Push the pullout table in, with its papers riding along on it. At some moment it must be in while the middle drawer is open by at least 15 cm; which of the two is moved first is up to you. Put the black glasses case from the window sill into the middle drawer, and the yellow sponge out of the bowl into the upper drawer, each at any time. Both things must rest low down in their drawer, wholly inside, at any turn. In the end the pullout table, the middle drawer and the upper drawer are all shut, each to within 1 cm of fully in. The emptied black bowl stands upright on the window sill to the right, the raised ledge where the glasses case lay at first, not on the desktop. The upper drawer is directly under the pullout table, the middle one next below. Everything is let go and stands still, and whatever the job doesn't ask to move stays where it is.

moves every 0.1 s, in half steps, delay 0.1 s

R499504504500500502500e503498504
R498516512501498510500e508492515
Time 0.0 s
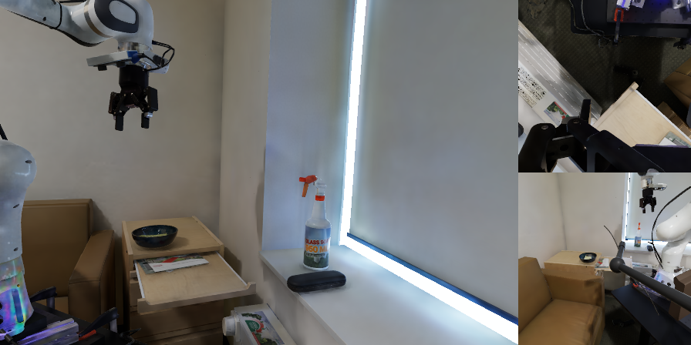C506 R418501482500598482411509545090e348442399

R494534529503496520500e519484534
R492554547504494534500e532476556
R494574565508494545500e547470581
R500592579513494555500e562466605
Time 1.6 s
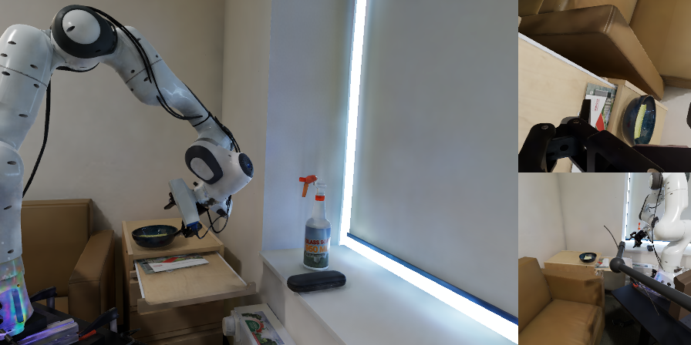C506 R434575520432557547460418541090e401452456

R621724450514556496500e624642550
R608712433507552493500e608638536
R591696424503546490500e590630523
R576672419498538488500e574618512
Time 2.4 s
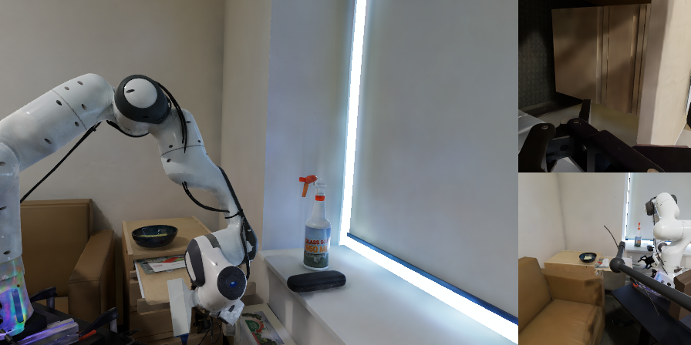C506 R456631500464557574478418552090e427486466

R526512497501504494500
R525500503501502496500
R521496503
R518498502
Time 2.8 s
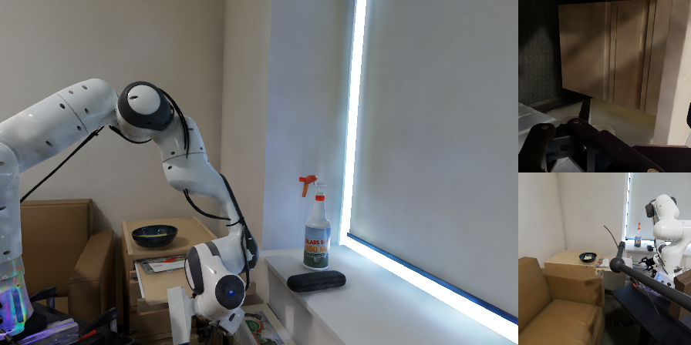C506 R457634498465557574478418553090e429489466

R514498500
R512500498
R510500497
R506500497
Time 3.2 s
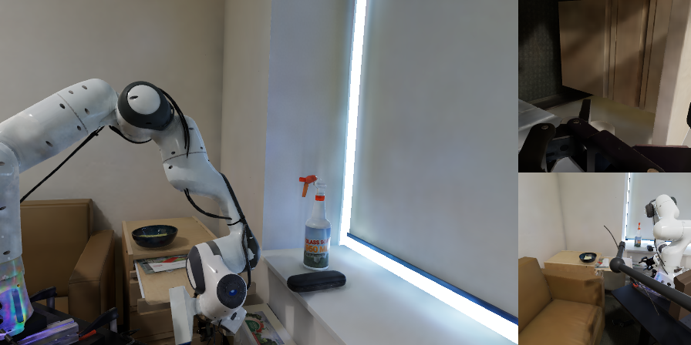C506 R459634499466557575478418553090e429489466

hold
hold
hold
hold
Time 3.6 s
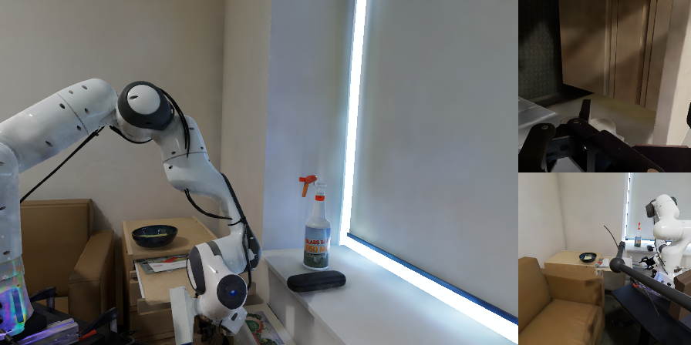C506 R460634498467557575478418553090e429489466

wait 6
R492502517500500500460
R486502532500500500460
R479502543500500500460
R476504548498500498460
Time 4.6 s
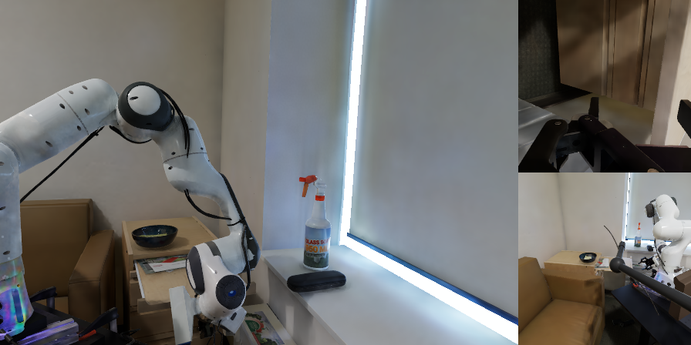C506 R459634501467556576478417552071e429489466

R474502550498498498460
R472500548496498499460
R473498544496498501460
R475496540496500501463
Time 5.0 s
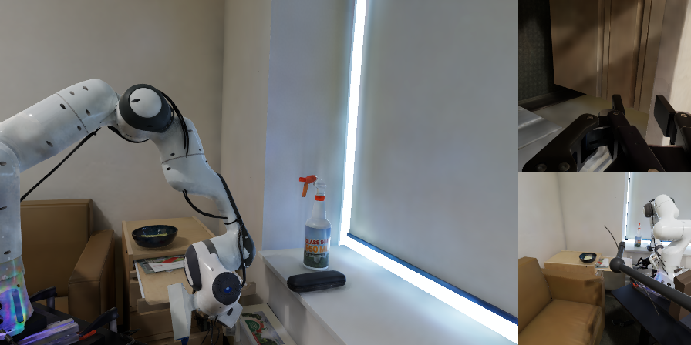C506 R456635509467556576477417551032e427489469

R477494537496500501473
R478494535496502501483
R478492535496502501492
R476490535
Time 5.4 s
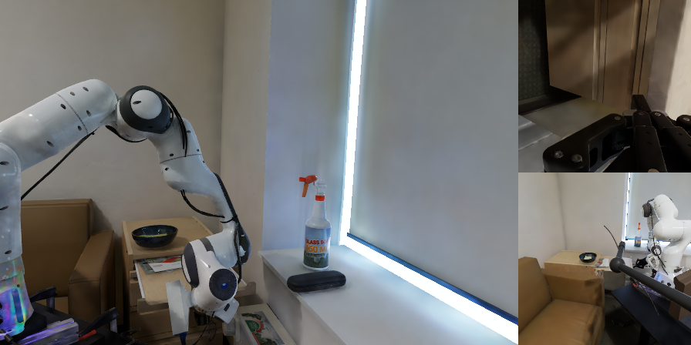C506 R453636515467556576476417551000e426489472

R472488546
R465486559
R457484574
R453484585
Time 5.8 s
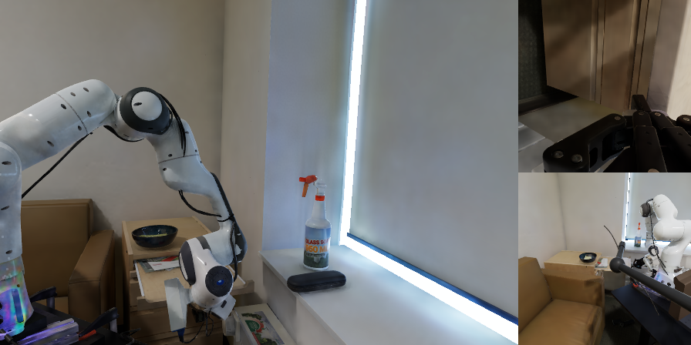C506 R451637521468557576476418551000e424489474

R449482591
R450482593
R451482591
R455482591
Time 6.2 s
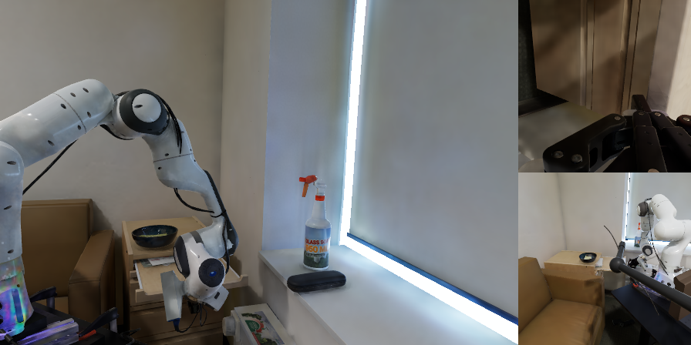C506 R444637534468557576476418551000e420489479

R457484588
R459484588
R459484588
R459486588
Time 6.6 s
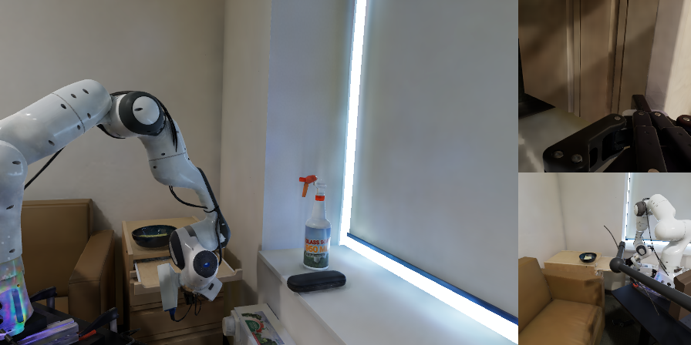C506 R438637547468557576476418551000e416489483

R457488588
R457492590
R457494590
R457498590
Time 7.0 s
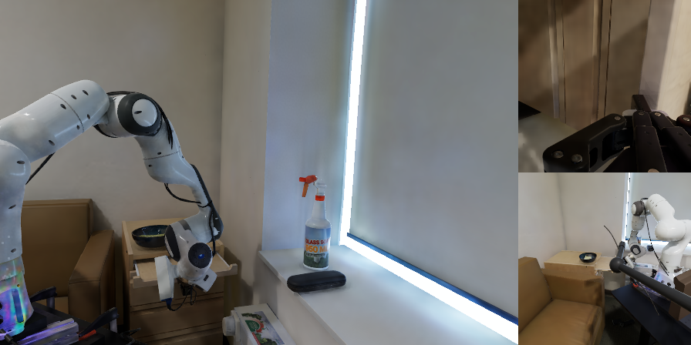C506 R433635560468557576476418551000e411490487

R459502590
R459506590
R460506592
R460508592
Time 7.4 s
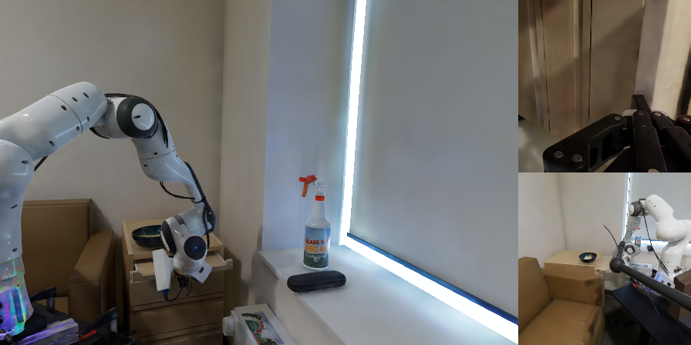C506 R427634573468557576476418552000e407491491

R459506590
R463506584
R471506568
R475508556
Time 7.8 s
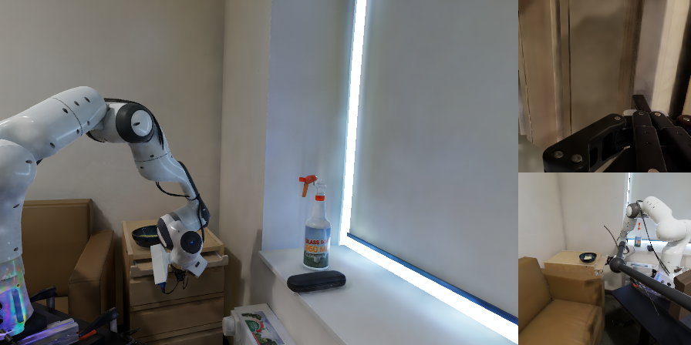C506 R422634585467557576476418552000e404494495

R480508547
R486508534
R488508530
R488506528
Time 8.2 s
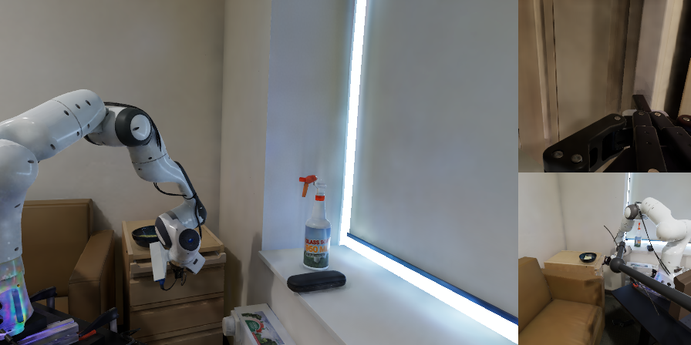C506 R419635591467557576476418551000e402497496

R487506526
R486506528
R485506524
R485504526
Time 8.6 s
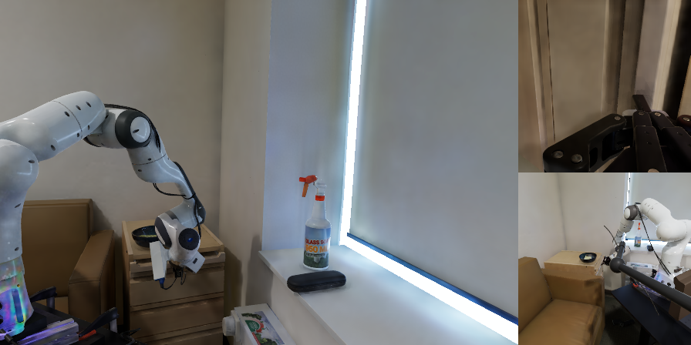C506 R418635594467557576476418551000e401498497

R485504524
R485504524
R488504518
R490504513
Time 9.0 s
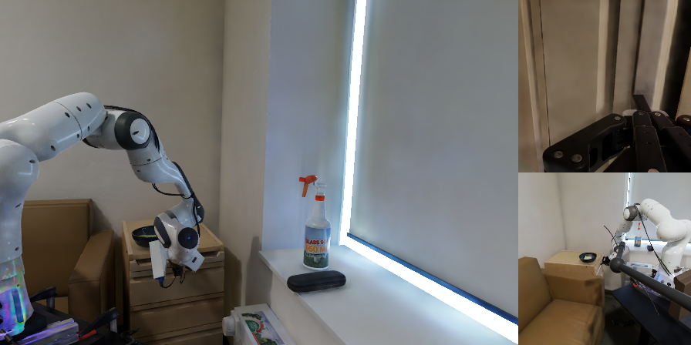C506 R417635596467557576476418552000e400499498

R490504513
R490502513
R490502513
R489502511
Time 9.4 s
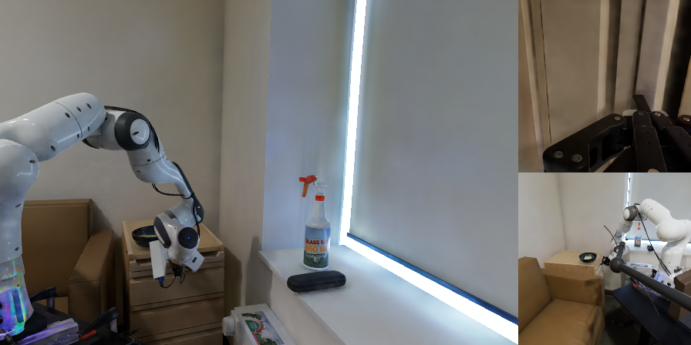C506 R418635596468557575477418552000e400499498

R487500512
R487500512
R487498512
R487498512
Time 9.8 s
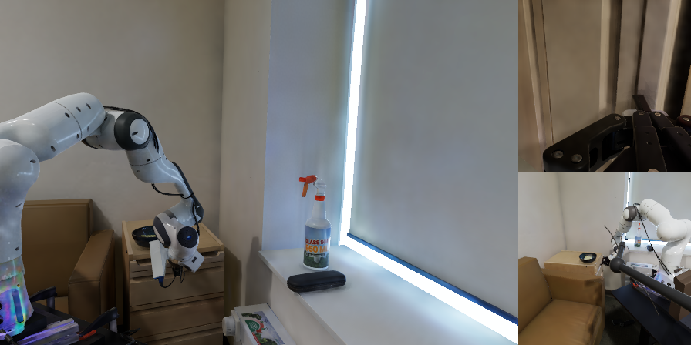C506 R418636596468558575477419554000e399499498

R487498512
R487498512
R487498512
R495504493505506509540
R501510474510514515540
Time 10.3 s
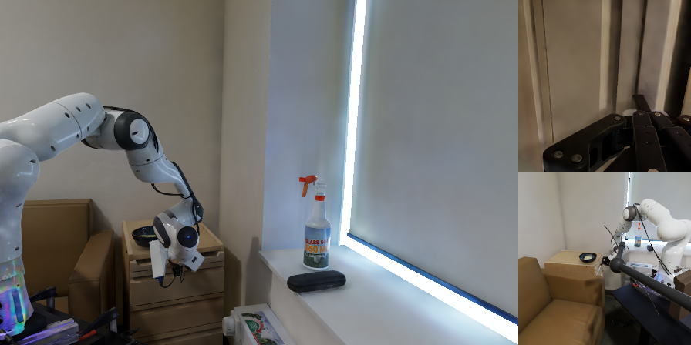C506 R418636596468558575477419554001e399499498

R506518455517524524540
R508520440524530527540
R507528432526532529540
R510536426526534529540
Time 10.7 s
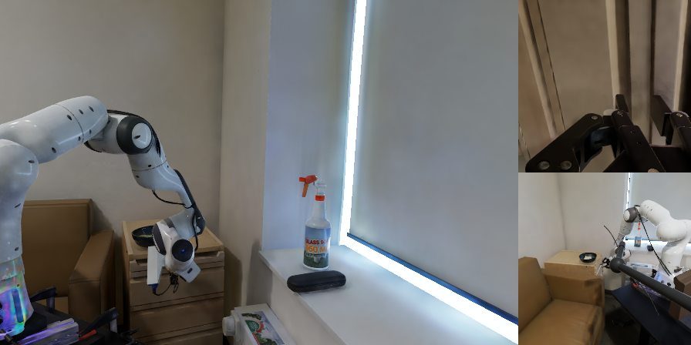C506 R417640592472551581493414551036e402503497

R504544435526536527540
R497550446526536527540
R485558462525536525531
R480564472523536525521
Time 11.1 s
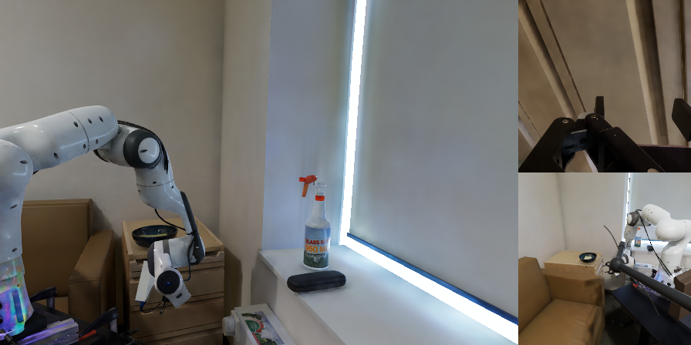C506 R417648585481538591516410541073e410511494

R479568481523536523512
R482572488523538523500
R487574490523538523500
R491572491523536521500
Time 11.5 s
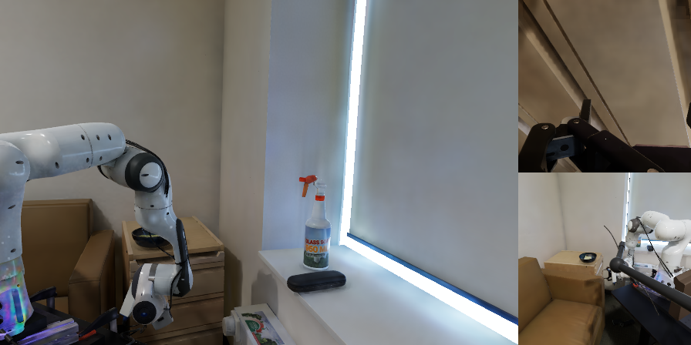C506 R411659583492527596535411528090e412525492

R503552492518528514500
R506540499515526510500
R507528509513522508500e488562487
R506520513513520506500e485552492
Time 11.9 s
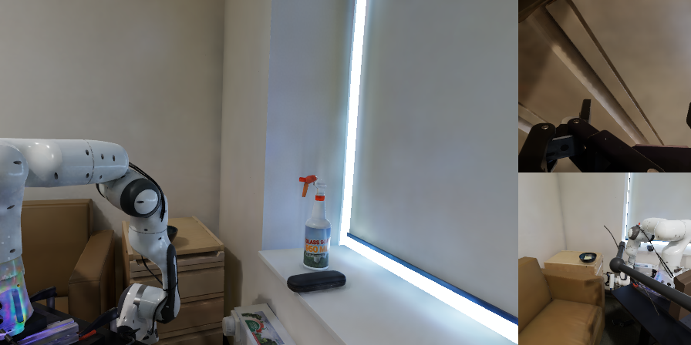C506 R407669583503520598547413516090e411540490

R503514510511514505500
R499508510508510503500
R500504512506506503500
R500498514504504501500
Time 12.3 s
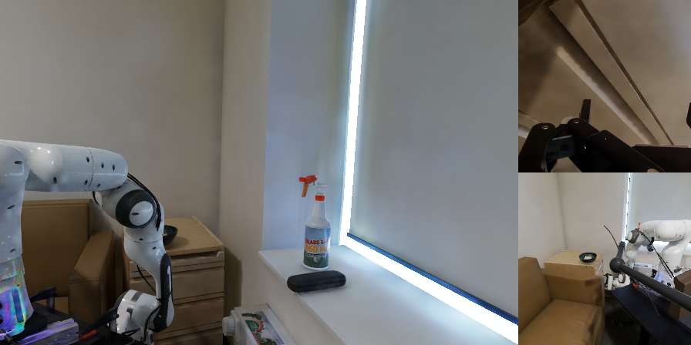C506 R406672585509516598550414510090e409546489

R500496514
R498498512
R495500511502504502500
R497502506
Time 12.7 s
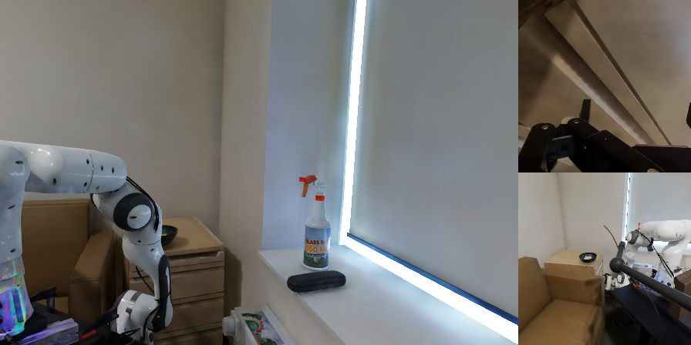C506 R406672588510514599551414507090e407548489

hold
R504502497
R505500495
R507500493
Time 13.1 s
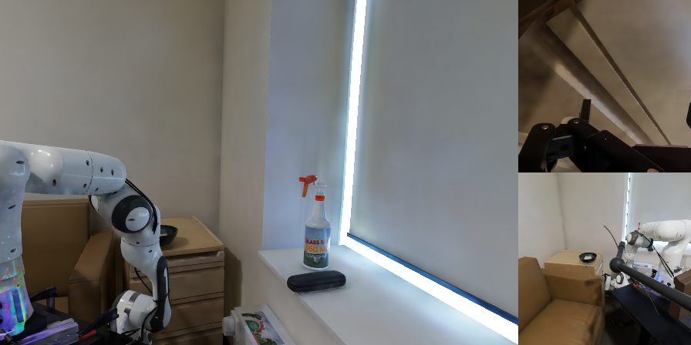C506 R405672590511513599551414506090e406549490

R505498493
R505498493
R505498493
R503498494
R503498494
R501498494
R499498496
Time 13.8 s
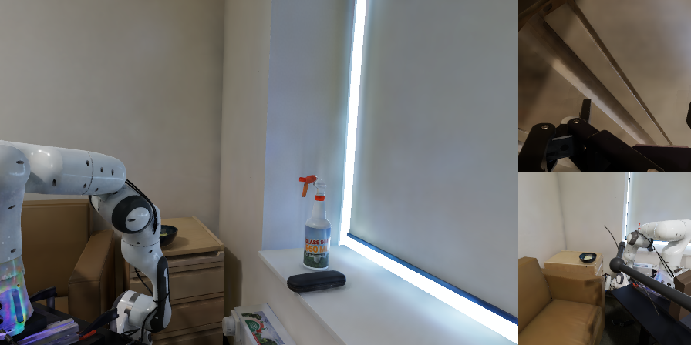C506 R405673589511514598551414506090e406549489

R500498498
R498496500
R498496500
R498496500
R498494500
R498494502
R500496502
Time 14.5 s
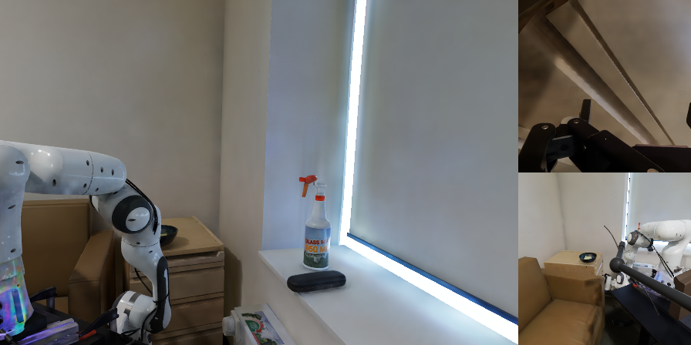C506 R405673589511514598552415506090e406549489

hold
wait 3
R495498509
R490496519
R487496526
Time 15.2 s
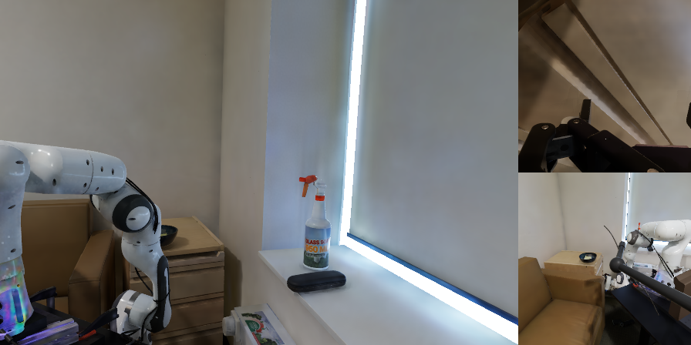C506 R405672589511514598552415506090e407548490

R484496532
R486498532
R488502530
R490502528
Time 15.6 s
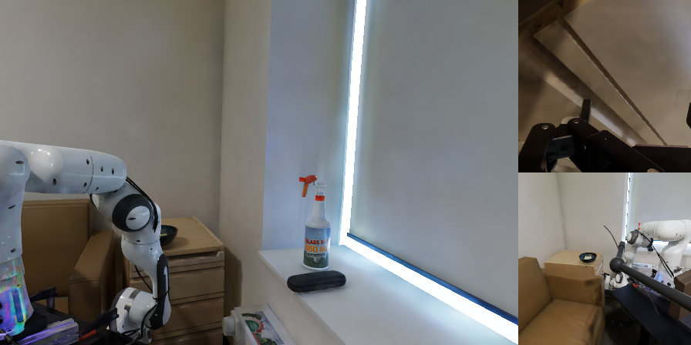C506 R404671592511514598553415506090e406548490

R491502525
R493500523
R495498521
R496494519
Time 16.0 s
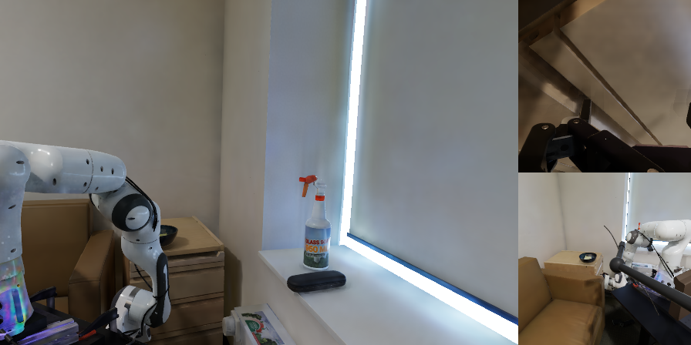C506 R403670593510514598552415506090e406547490

R496488519
R496482515
R498478512
R498478512
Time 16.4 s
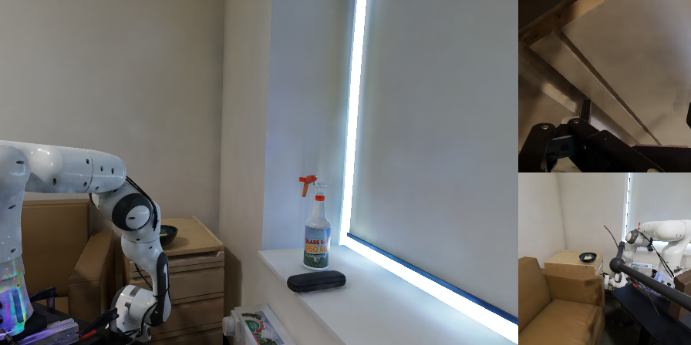C506 R403670593510515598552415507090e406547491

R498478512
R498478512
R498478512
R498478512
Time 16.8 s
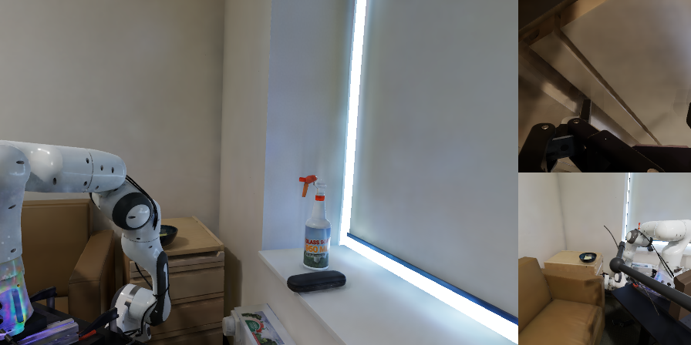C506 R403670593511516598551415508090e406546491

R498478512
R498478512
R498478512
R498478512
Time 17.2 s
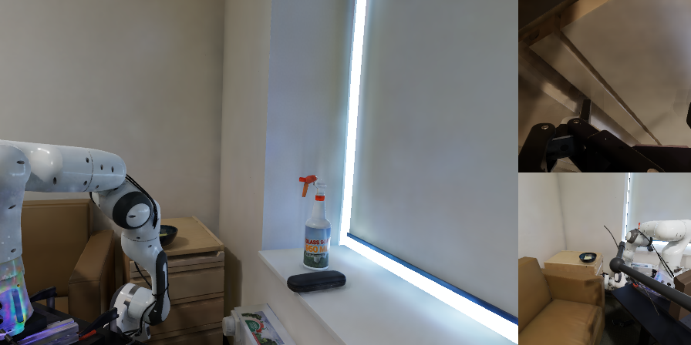C506 R403670593512516598551414508090e406546491

R498480512
R498480512
R498480512
R498480512
R497488510
R499496508
R501502504
R502510500
R505512493
R508512487
R510512485
R512514480
R515516476
R516516472
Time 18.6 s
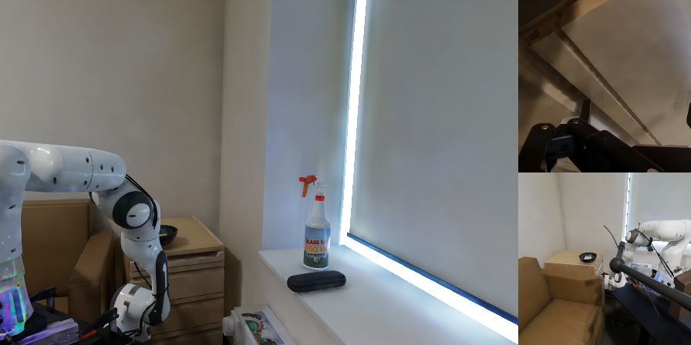C506 R403670593512516598551414508090e406546491

R518518467
R516518472
R515518474
R513518478
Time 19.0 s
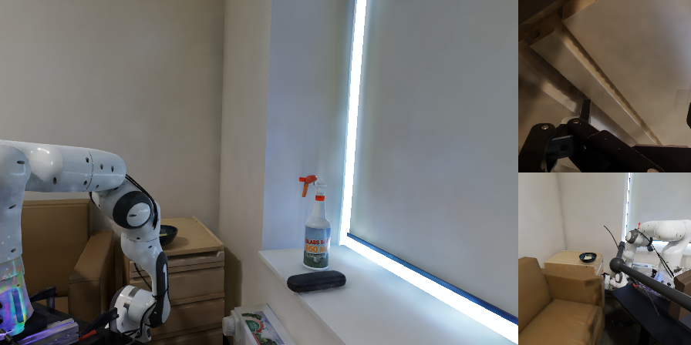C506 R404670592511514598551414507090e406546491

R513518478
R514518480
R514518480
R512518480
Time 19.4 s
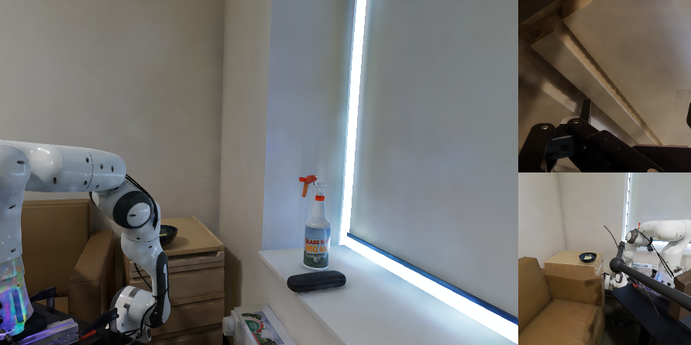C506 R404670591511514598551414507090e406546491

R512518482
R508518487
R507518491
R505518493
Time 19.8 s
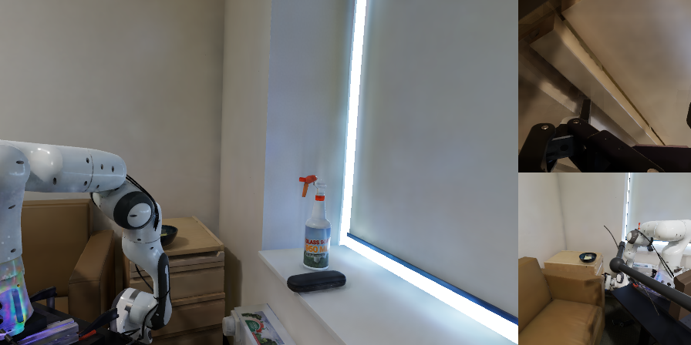C506 R405670590510513599552415506090e407546490

R501518496
R496520497
R488522500494498499500
R486520500494498499500
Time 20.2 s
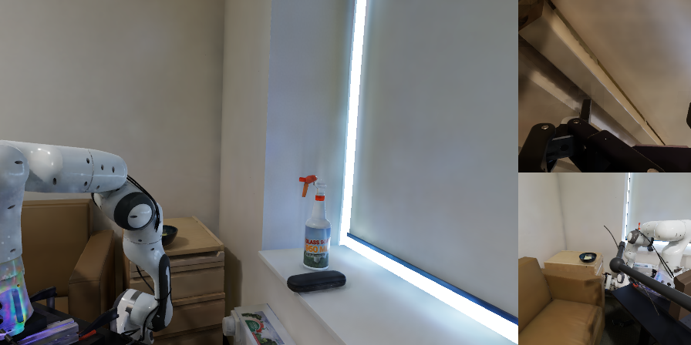C506 R407670589512512599552415504090e408547489

R488518502494498499500
R490514503
R495508505
R497504504
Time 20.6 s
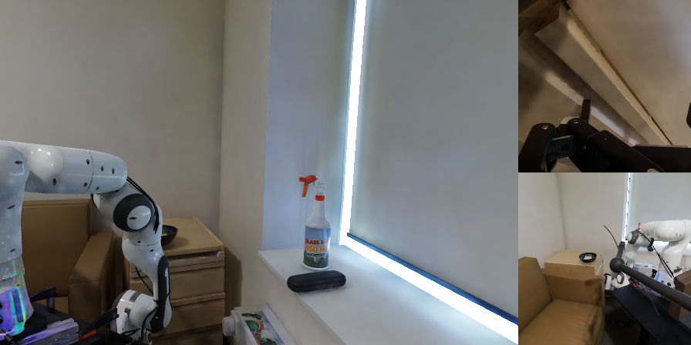C506 R406672588511514598552415506090e407548489

R499502504
hold
hold
hold
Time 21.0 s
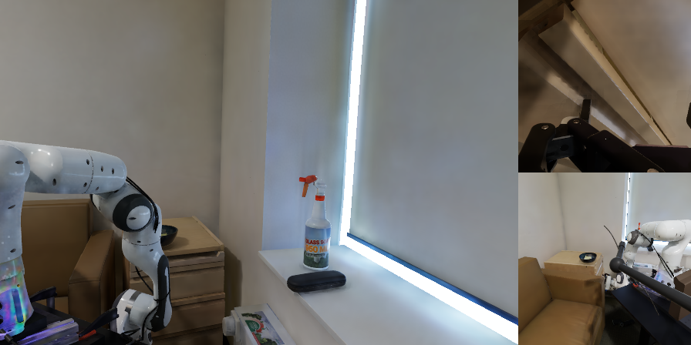C506 R405672589511514598552415507090e407548490

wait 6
R497500508
R492502519
R489500526
R486500530
R486498528
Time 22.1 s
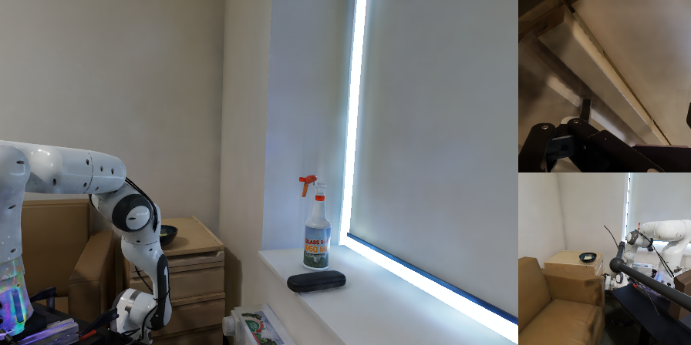C506 R405672591511515598551414507090e406548490

R486498530
R486498528
R487498526
R487496524
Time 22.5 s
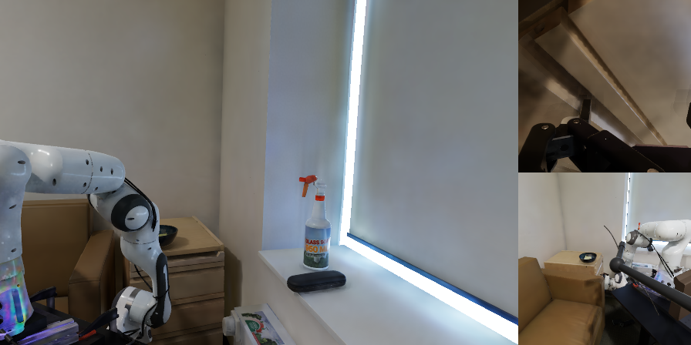C506 R404672593511515598551414507090e405548491

R489496522
R490492517
R490490513
R491486509
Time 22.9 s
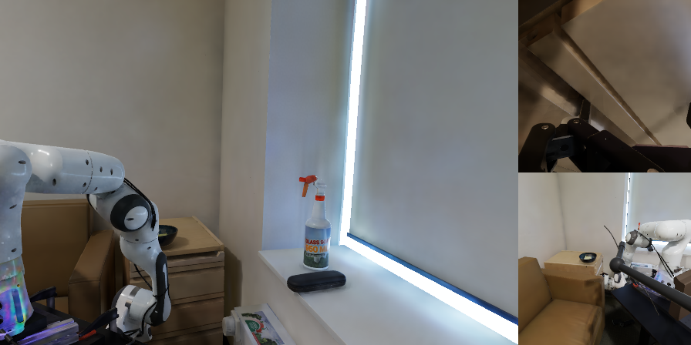C506 R403671595511514598551414507090e404548491

R495484505
R496478503
R498474498
R498474498
R498474498
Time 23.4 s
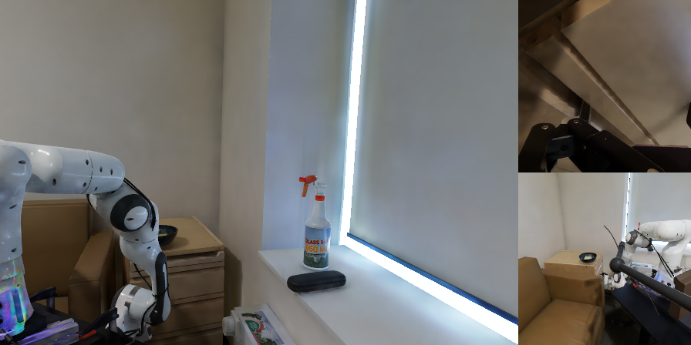C506 R403670595511514598551414507090e404548491

R498476498
R498476498
R498476498
R498476500
